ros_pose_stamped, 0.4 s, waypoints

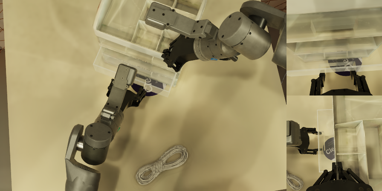R 472 -67 231, 28 45 -85, 85 -53 0, 3. L 457 26 90, 65 -40 -65, -53 -85 0, 57. Camera 182 45 1048, 24 -5 -97, -19 -98 0
right_pose: {position: {x: 0.4725, y: -0.0671, z: 0.2306}, orientation: {x: -0.841, y: -0.467, z: -0.241, w: 0.132}}
right_gripper: {position: 0.0030}
left_pose: {position: {x: 0.4569, y: 0.0262, z: 0.0899}, orientation: {x: 0.872, y: -0.252, z: 0.405, w: 0.115}}
left_gripper: {position: 0.0566}

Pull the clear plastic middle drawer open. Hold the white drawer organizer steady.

right_pose: {position: {x: 0.4724, y: -0.0670, z: 0.2306}, orientation: {x: -0.840, y: -0.467, z: -0.241, w: 0.132}}
right_gripper: {position: 0.0000}
left_pose: {position: {x: 0.4092, y: 0.0559, z: 0.0904}, orientation: {x: 0.872, y: -0.252, z: 0.403, w: 0.116}}
left_gripper: {position: 0.0724}
